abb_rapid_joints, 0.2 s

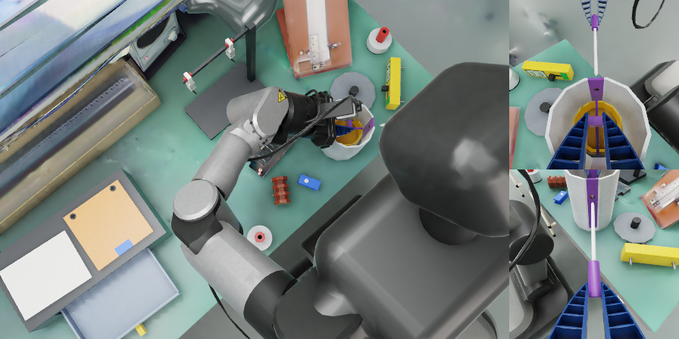R joints 54 -49 -11 -93 50 -59 -37, 63 -357 101, 47 60 -65, 79 -61 0, 14. L joints -64 18 -76 -69 -68 -55 -4, 215 -162 125, -47 -61 -64, -79 61 0, 17. Camera 124 212 1202, 14 -13 -98, -67 -74 0
T_ROB_R: MoveAbsJ [53.9,-48.7,-11.5,-92.6,50.1,-59.1,-37.3], vmax, fine, tool0;
T_ROB_R: g_MoveTo 14.5;
T_ROB_L: MoveAbsJ [-63.7,18.3,-75.7,-69.4,-67.6,-54.5,-4.5], vmax, fine, tool0;
T_ROB_L: g_MoveTo 17.1;

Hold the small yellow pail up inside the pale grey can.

T_ROB_R: MoveAbsJ [54.5,-49.0,-11.2,-95.4,51.2,-56.8,-35.3], vmax, fine, tool0;
T_ROB_R: g_MoveTo 0.0;
T_ROB_L: MoveAbsJ [-63.8,19.2,-76.1,-71.3,-68.3,-53.4,-5.9], vmax, fine, tool0;
T_ROB_L: g_MoveTo 0.0;
